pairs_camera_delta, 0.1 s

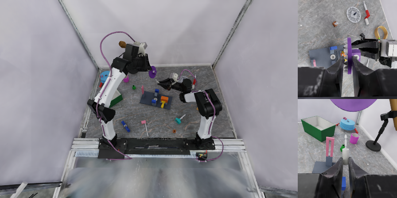R 77 -119 946, -95 -30 6, 31 -91 29, 11. L 4 -198 826, 59 -24 77, 81 14 -57, 14. Camera 971, -5 -50 -87

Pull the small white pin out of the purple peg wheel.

R: position x=+0 y=-13 z=-24 rotation rx=+2.2 ry=-3.9 rz=-7.9 grip=-11 | L: position x=+5 y=+12 z=+18 rotation rx=-3.2 ry=-1.5 rz=+1.7 grip=-14
